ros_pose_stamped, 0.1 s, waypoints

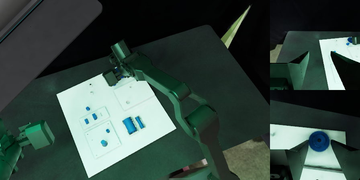R 568 -95 51, 56 13 -82, 23 -97 0, 50. L 353 243 282, 75 -1 -66, 0 -100 1, 50. Camera 131 -8 757, 41 -14 -90, -36 -93 -2
right_pose: {position: {x: 0.5677, y: -0.0955, z: 0.0506}, orientation: {x: -0.947, y: -0.112, z: -0.299, w: 0.033}}
right_gripper: {position: 0.0501}
left_pose: {position: {x: 0.3526, y: 0.2429, z: 0.2822}, orientation: {x: 0.910, y: 0.001, z: 0.414, w: 0.004}}
left_gripper: {position: 0.0503}

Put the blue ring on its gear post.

right_pose: {position: {x: 0.5728, y: -0.0944, z: 0.0398}, orientation: {x: -0.947, y: -0.110, z: -0.301, w: 0.031}}
right_gripper: {position: 0.0427}
left_pose: {position: {x: 0.3520, y: 0.2429, z: 0.2819}, orientation: {x: 0.912, y: 0.000, z: 0.410, w: 0.004}}
left_gripper: {position: 0.0501}
